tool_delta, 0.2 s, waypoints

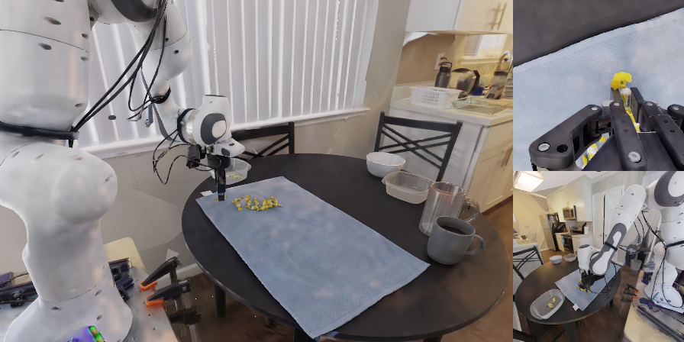R -122 476 861, 0 100 1, -19 -1 98, 14. Camera 528, 0 40 91, 100 0 0

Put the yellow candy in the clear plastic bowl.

R497560459501501500486
